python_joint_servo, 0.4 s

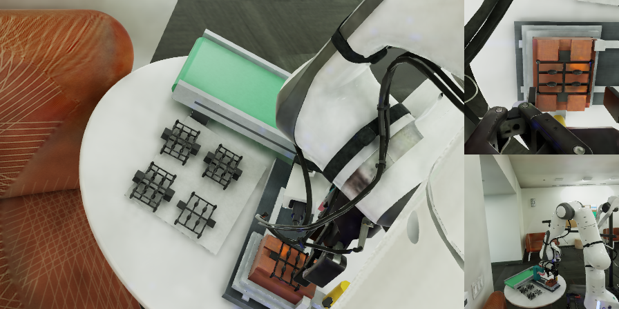R joints -3 13 -39 -152 24 162 62, 291 -306 86, 2 -1 -100, 80 -61 2, 73. Camera 0 197 702, 52 -50 -69, -30 -86 40
arm.servo_j([-0.046, 0.231, -0.683, -2.654, 0.427, 2.836, 1.086])
arm.gripper.move(0.073)

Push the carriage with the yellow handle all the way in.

arm.servo_j([-0.205, 0.044, -0.758, -2.754, 0.589, 2.762, 0.697])
arm.gripper.move(0.013)
